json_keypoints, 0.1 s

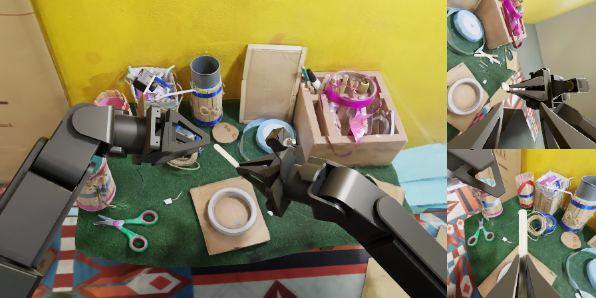R 501 -7 167, 54 72 -43, 79 -61 -4, 7. L 521 72 227, 6 -93 -37, -29 -37 88, 42. Camera 184 93 738, 53 -10 -84, -10 -99 6
{"right": {"points": [436.8, -94.1, 219.1, 490.6, 0.9, 167.5, 511.8, -15.5, 166.5]}, "left": {"points": [514.1, 183.3, 270.6, 512.0, 60.6, 253.8, 529.7, 83.3, 199.2]}}

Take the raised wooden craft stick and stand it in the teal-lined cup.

{"right": {"points": [429.8, -105.7, 224.6, 486.8, -10.0, 179.0, 503.0, -21.7, 178.9]}, "left": {"points": [515.0, 166.6, 256.3, 512.1, 44.0, 238.1, 529.0, 67.5, 183.0]}}
